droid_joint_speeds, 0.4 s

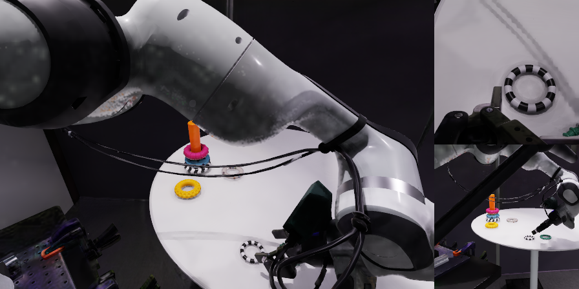R joints -33 61 -18 -69 43 82 24, 495 -308 51, -8 76 -65, 99 11 0, 75. Camera 180 -472 501, 61 63 -48, 71 -70 -1

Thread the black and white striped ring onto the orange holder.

[0.07, -0.06, 0.00, -0.22, 0.04, 0.11, -0.04, 0.15]
